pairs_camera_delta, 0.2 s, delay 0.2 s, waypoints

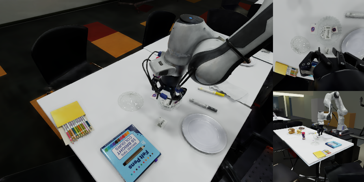R 121 37 686, -8 69 72, 87 39 -28, 58. Camera 597, 7 -70 -71

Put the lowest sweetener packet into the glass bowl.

position x=-5 y=+57 z=-21 rotation rx=-1.0 ry=+3.8 rz=+3.7 grip=+1
